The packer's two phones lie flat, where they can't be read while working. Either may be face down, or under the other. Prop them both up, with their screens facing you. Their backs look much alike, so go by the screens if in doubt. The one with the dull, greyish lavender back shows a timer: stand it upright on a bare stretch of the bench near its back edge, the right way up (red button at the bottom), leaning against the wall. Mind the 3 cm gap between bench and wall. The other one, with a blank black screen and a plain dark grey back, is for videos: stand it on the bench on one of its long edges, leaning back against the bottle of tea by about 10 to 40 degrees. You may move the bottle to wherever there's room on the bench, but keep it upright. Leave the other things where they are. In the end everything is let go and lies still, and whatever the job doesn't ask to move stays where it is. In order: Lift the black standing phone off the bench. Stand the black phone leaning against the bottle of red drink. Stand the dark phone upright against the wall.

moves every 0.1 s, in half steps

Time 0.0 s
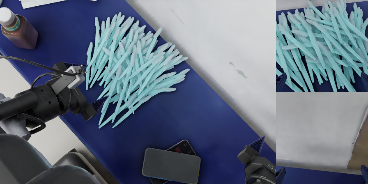C580 R586700248553557563576500435104e512696170 L476733298567559545555500417104e379670229

R483510506493494497500
R465520509487486497500
R446530516483478496500e520494459
R440534517478476492500e530490451
R452528512482482494500
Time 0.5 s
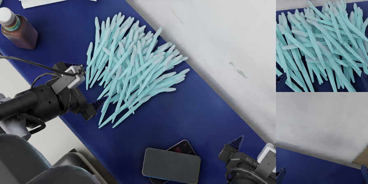C580 R575706251547563562584489447104e516695165 L476733298567559545555500417104e379670229

R452526514485482495500
R444534516480478494500e529490482
R452528514485482495500e535488480
R452526514482480494500
R444532516478478494500
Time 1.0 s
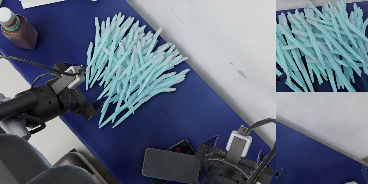C580 R563713254540571558591477465104e520693162 L476733298567559545555500417104e379670229

R454526516485482495500
R454528514485480495500e522494508
R444534514478474492500e528494515
R459524511485482495500
R461522508485482495500
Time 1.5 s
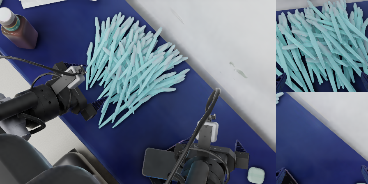C580 R552720257534577554594470484104e524692165 L476733298567559545555500417104e379670229

R455530508478474492500
R449534509474470493500
R452532504474470493500
R455530501476470493500e531488528
R461528498476470493500e534486525
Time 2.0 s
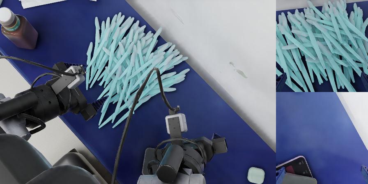C580 R539728257526587543591464518104e529691173 L476733298567559545555500417104e379670229

R470526494476470493500
R472526492476470493500
R475524489476470493500
R477522487476468495500
R482520483476468495500e536478523
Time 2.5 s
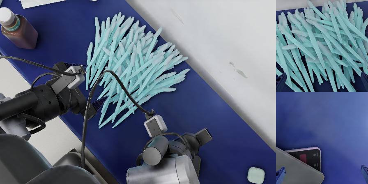C580 R532735254520593529579467551104e534688180 L476733298567559545555500417104e379670229

R486520483476470493500e540474524
R494518481478470492500
R493518477476468495500
R495518475476470493500
R497516476478468492500
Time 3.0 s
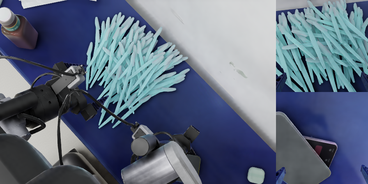C580 R529739248519597515559477577104e542682186 L476733298567559545555500417104e379670229

R497516476476468493500
R497516476476470493500e529466533
R501508487487482495500
R499508488489484496500
R497512484485480497500e517474523
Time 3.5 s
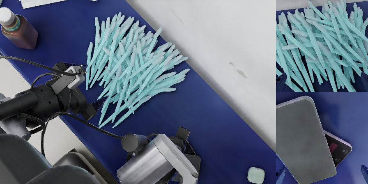C580 R528742243521598503541489591104e547676191 L476733298567559545555500417104e379670229

R497512484485482497500e521466530
R505504495493490495500
R501504494495492497500
R498506492493488497500e513474522
R498506490491486498500e516466529
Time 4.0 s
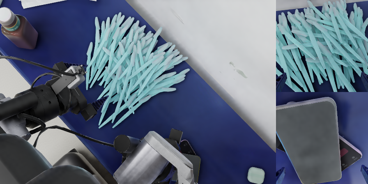C580 R527744241523597498530495595104e550671197 L476733298567559545555500417104e379670229

R505504493491488496500
R500508490489488498500
R499506494494492499500
Re510476518
Re510476516
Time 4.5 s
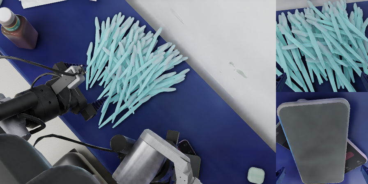C580 R527745239523597494524500597104e552667201 L476733298567559545555500417104e379670229

R506498501
hold
hold
hold
hold
R498504500
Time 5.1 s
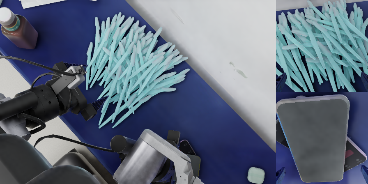C580 R527745239524597494523500597104e552665202 L476733298567559545555500417104e379670229

R498508498500498500500
R497512497e506480517
R495510497e507472523
R504506501500496498500
R500510498
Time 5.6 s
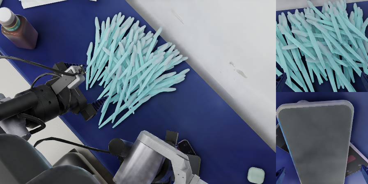C580 R527747239524597495522500598104e553662204 L476733298567559545555500417104e379670229

R497512497
R497510497500498500500e501482516
R497510497e502478520
R502508500500496498500
R497510497
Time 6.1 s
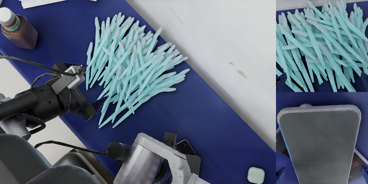C580 R526750238524597495520500598104e553660207 L476733298567559545555500417104e379670229

R498508500
R498508498500498500500
R495510497e499488513
R495508497e499488513
hold
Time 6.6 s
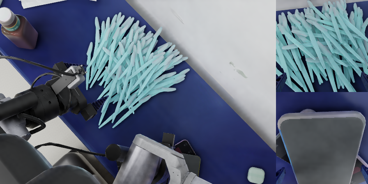C580 R525752238524597495519500598104e553659208 L476733298567559545555500417104e379670229

hold
hold
R502500500500498498460 L500500500500500500492
R502500500500498500460 L500500500500500500492
R500500500500500500472
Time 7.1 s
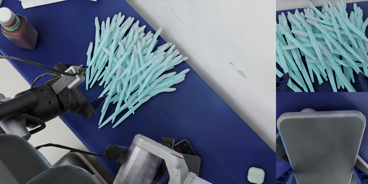C580 R526752238525597495518500598081e553659208 L476733298567559545555500417096e379669230

R500500500500500500482
R500500500500500500482
R500500500500500500481
R500478500 L503502495502508500500
R500458500 L506502491506518499500
R494440518509496504490 L511504483508528498500
